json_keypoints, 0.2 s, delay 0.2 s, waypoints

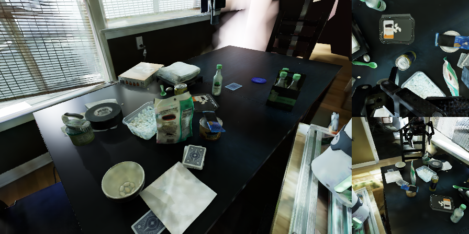R 451 -32 406, 9 -26 -96, -73 64 -24, 88. Camera 185 486 467, 50 -64 -58, -80 -59 -3
{"arm": {"points": [440.0, -0.2, 521.4, 489.9, -66.1, 419.1, 411.2, 2.8, 393.1]}}

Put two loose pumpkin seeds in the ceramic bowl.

{"arm": {"points": [508.2, 10.7, 471.8, 569.9, -26.2, 361.6, 463.4, -14.0, 350.6]}}
